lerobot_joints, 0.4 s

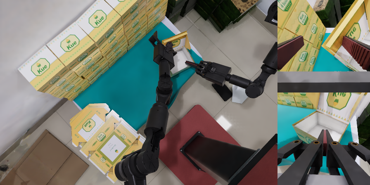R joints -63 68 -6 -94 -43 81 125, 407 -257 70, 85 23 -47, 26 -97 -1, 0. L joints 11 104 31 -29 -38 11 -54, 590 -226 163, 52 -58 -62, -85 -28 -45, 86. Camera 378 154 1204, 9 -9 -99, -70 -72 0
{"right_j1.pos": -62.8, "right_j2.pos": 68.1, "right_j3.pos": -6.0, "right_j4.pos": -94.1, "right_j5.pos": -43.0, "right_j6.pos": 81.2, "right_j7.pos": 124.5, "right_grip.pos": 0, "left_j1.pos": 10.7, "left_j2.pos": 104.4, "left_j3.pos": 31.1, "left_j4.pos": -29.1, "left_j5.pos": -38.3, "left_j6.pos": 10.8, "left_j7.pos": -54.2, "left_grip.pos": 100}

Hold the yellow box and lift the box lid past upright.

{"right_j1.pos": -62.8, "right_j2.pos": 68.1, "right_j3.pos": -6.0, "right_j4.pos": -94.1, "right_j5.pos": -43.0, "right_j6.pos": 81.2, "right_j7.pos": 124.5, "right_grip.pos": 0, "left_j1.pos": 11.1, "left_j2.pos": 105.5, "left_j3.pos": 33.0, "left_j4.pos": -26.6, "left_j5.pos": -40.5, "left_j6.pos": 9.2, "left_j7.pos": -53.5, "left_grip.pos": 100}
